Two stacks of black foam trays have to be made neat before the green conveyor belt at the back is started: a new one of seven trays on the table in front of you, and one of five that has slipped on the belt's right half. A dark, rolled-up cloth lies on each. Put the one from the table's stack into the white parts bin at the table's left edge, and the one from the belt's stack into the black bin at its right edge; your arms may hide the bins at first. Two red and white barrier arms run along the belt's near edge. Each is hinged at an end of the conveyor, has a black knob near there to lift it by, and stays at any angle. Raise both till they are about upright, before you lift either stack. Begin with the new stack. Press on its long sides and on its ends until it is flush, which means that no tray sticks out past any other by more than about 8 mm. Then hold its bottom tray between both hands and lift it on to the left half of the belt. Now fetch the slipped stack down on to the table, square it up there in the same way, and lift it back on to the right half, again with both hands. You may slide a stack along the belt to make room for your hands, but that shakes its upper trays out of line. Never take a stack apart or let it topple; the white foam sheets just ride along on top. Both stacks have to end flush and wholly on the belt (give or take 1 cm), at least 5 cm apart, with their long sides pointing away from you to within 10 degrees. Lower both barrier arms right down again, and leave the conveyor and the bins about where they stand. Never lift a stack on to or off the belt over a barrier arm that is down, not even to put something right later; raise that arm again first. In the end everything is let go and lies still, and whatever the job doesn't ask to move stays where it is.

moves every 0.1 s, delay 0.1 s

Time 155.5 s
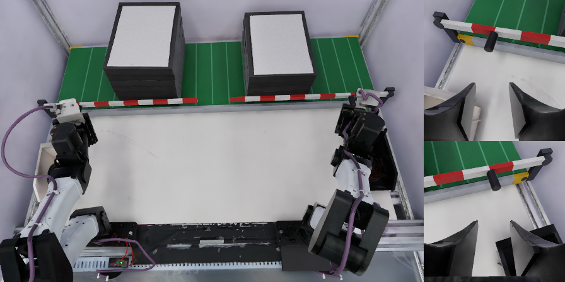C563 R598703377533532589595489469042 L387702373465532588594512532042

R500496501 L499498501
R500497501
R501497501
R501498501
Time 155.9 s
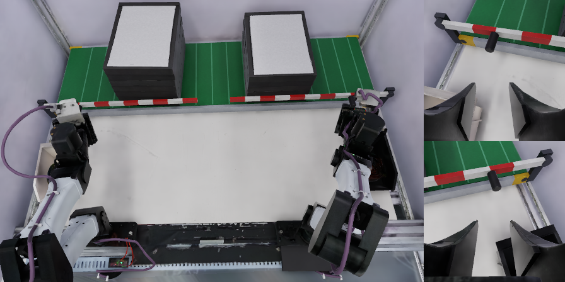C563 R598703377532531589595489470042 L387702373465532588594513532042

hold
R500498501
hold
hold
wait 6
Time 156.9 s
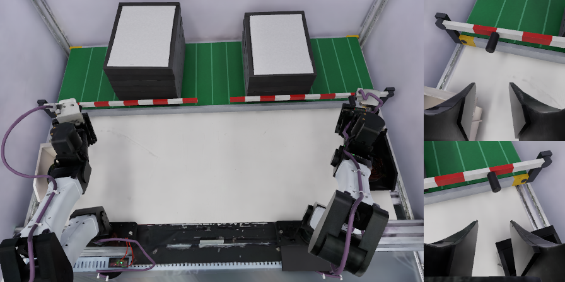C563 R598703378532530590595489470042 L387701373465531588594513533042

hold
hold
hold
hold
